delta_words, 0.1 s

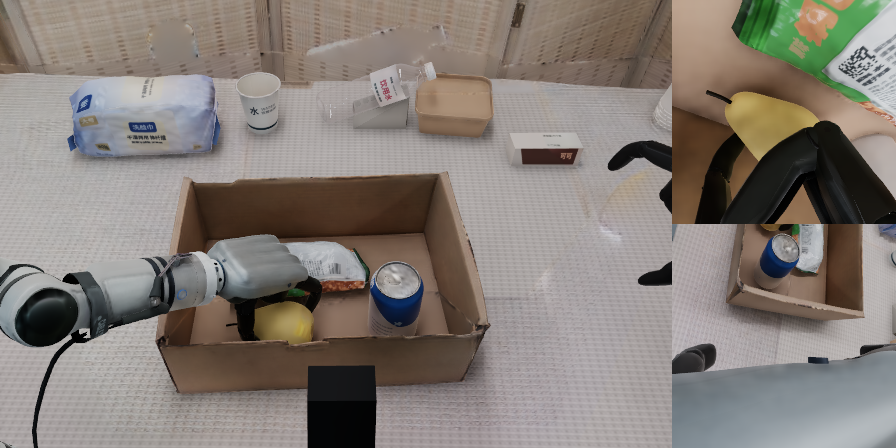R 283 428 368, -58 78 26, -12 -39 91, 101, tips -4 77 139, -9 164 140, -18 80 87, -32 84 75, -49 86 65. L -68 650 391, 32 87 -38, 77 0 64, 68, tips 22 83 131, 41 140 145, 31 82 79, 47 86 69, 60 82 58. Camera 689, 0 76 65, 100 0 0

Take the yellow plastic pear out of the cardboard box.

L up 7 tipaway 0 close 45
